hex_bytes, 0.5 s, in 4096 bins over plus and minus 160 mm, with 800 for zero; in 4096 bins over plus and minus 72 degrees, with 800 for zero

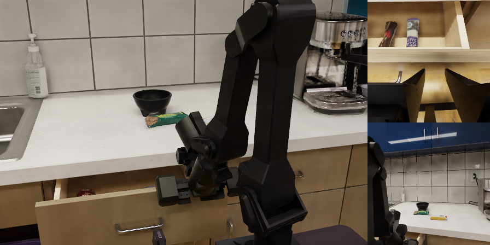R 24 457 732, -15 80 58, 97 0 25, 33. Camera 572, 0 35 94, 100 0 0

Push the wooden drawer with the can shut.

AD5800A8D7FCA1F7F79B3
